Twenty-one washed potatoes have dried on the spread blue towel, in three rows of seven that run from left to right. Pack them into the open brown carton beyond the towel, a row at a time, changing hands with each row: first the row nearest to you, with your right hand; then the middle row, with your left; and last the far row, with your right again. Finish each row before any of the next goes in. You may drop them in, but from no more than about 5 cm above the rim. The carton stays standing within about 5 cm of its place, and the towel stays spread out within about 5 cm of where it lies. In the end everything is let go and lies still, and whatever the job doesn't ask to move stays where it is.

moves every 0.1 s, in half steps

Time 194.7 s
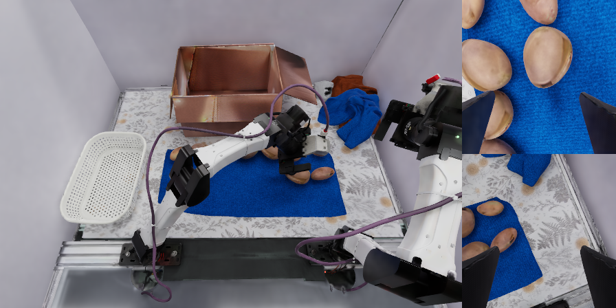C559 R610636347528568568593500462084 L553685355559580500487510401092

L512518484500514504500
L512518484500514504500
L510516483500512504500
L507514483499512502500
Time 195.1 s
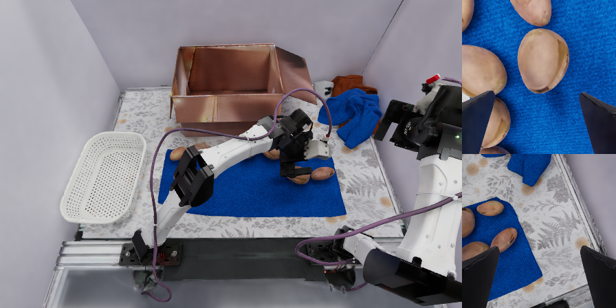C559 R610636347528568568593500462084 L554688353558582498483510402092

L506512485499512502500
L506514485499512502500
L505514487499510502500
L504510489499508502500
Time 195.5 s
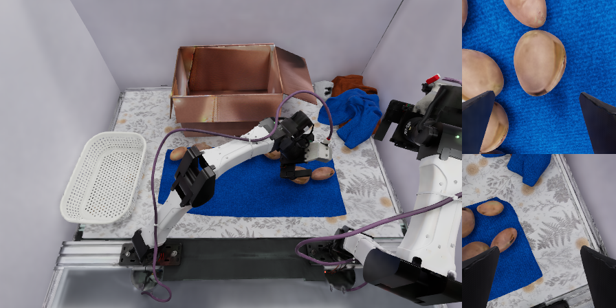C559 R610636347528568568593500462084 L555690352557582497481509402092

L503504490499508502500
L502504492499506502500
L501504494499506502500
L501502494500506500500
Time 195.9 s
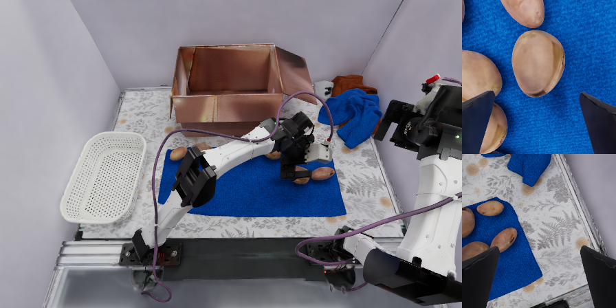C559 R610636347528568568593500462084 L555691352556583496480509402092

L503498495
L503496495
L502496497
hold
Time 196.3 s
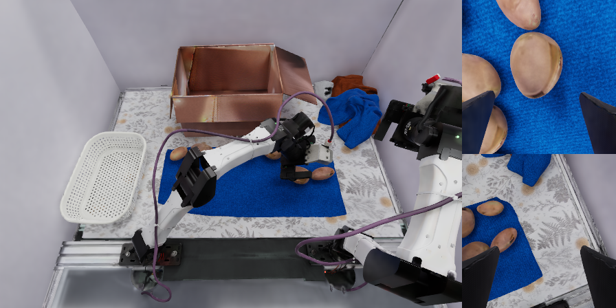C559 R610636347528568568593500462084 L555690351557582495478509403092

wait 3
L506520501
L512540500
L518558501
L522574501
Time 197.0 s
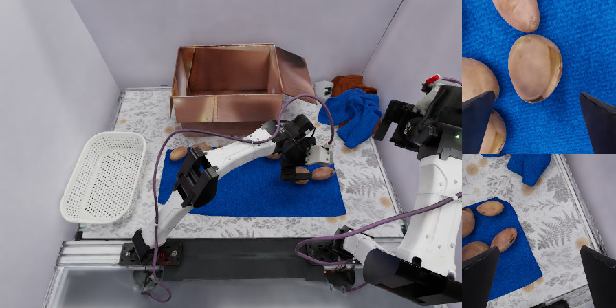C559 R610636347528568568593500462084 L556694351556582494477509403092

L524574502
L522568506
L521554507
L518546508
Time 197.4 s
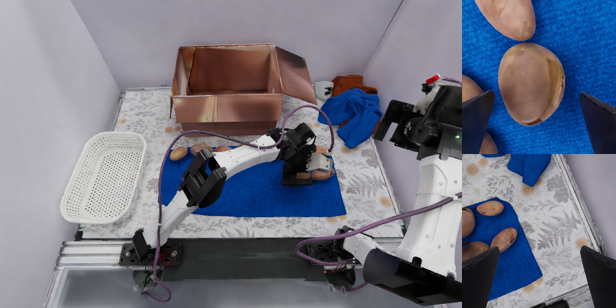C559 R610636347528568568593500462084 L559703350556583493476508403092

L517538507
L513536505
L507528504
L505522503
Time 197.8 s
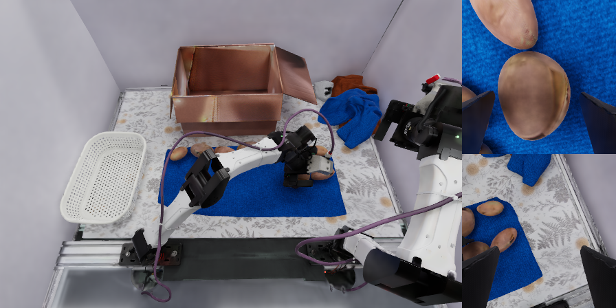C559 R610636347528568568593500462084 L561706351557582494475509404092

L501516503
L501516503
L501516503
L499516502
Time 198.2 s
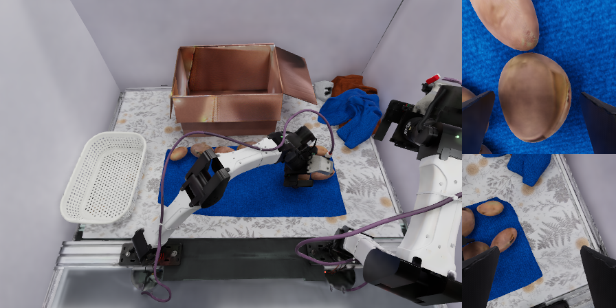C559 R610636347528568568593500462084 L561707351557582494476509403092

L499514502
L499510502
L500504504502498501460
L500500504502498501460
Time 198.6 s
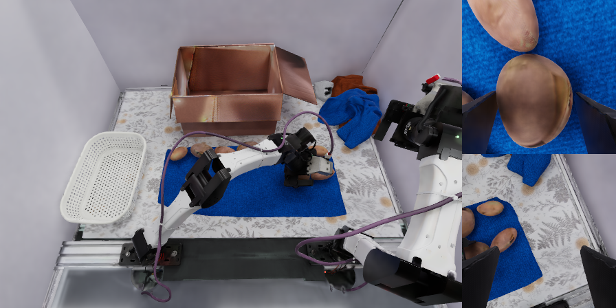C559 R610636347528568568593500462084 L561708351557582494477509403075

L498500503501498503460
L496502500498500503460
L496502500498500503460
L496502500499500502460
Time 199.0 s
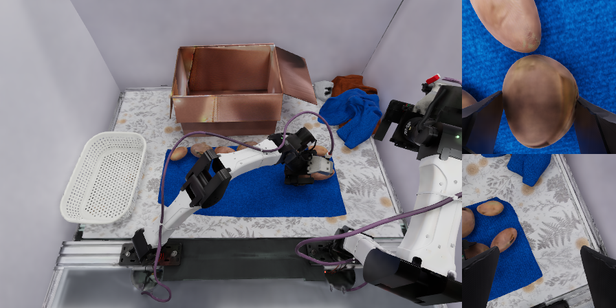C559 R610636347528568568593500462084 L561708351557582495477510403069

L493476500500496500490
L491452499500494496490
L484410504502488492490
L477368508503482486490
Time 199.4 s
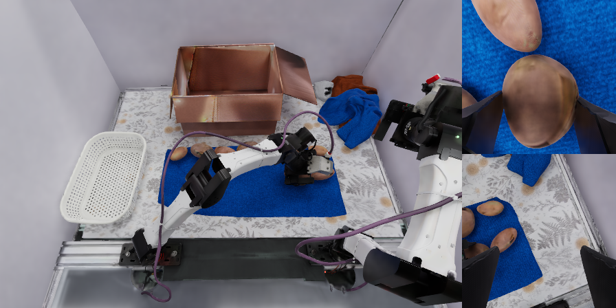C559 R610636347528568568593500462084 L560708351556582495480508402069

L466326520507476479490
L479330520509482475490
L492346526513488473490
L486340540514484471490
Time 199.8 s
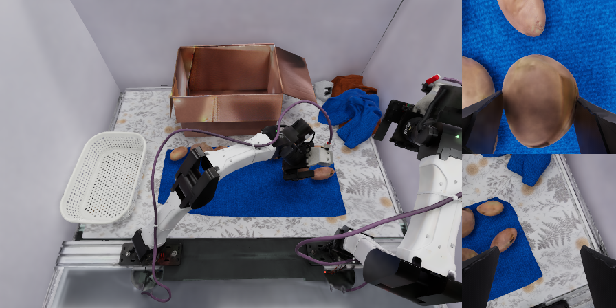C559 R610636347528568568593500462084 L557694351559581500487509401069

L471338555512478470490
L472356549513482473490
L462326561517478466490
L474346545517484471490
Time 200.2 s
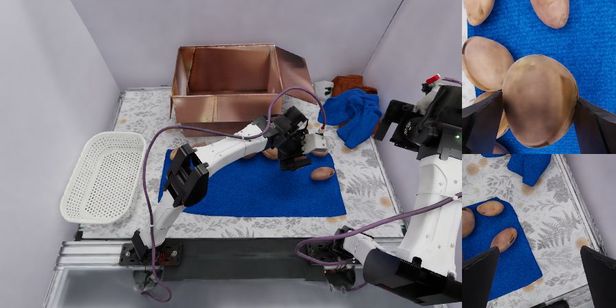C559 R610636347528568568593500462084 L553684358563577506497510401069

L467336553517480466490
L476364542516486472490
L464348555518480469490
L473362547517486471490
